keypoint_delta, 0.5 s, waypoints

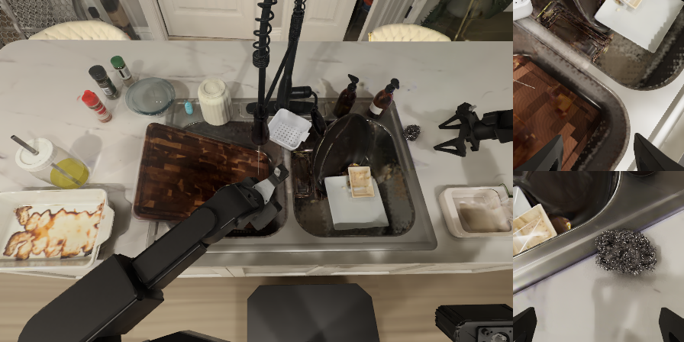R 583 699 456, -56 78 27, 44 0 90, 85. L 35 613 214, 44 82 35, 63 0 -78, 50. Camera 950, 1 90 43, 100 -1 0

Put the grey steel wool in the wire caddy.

R496499522492496506506496510 L500500500503500496498500504
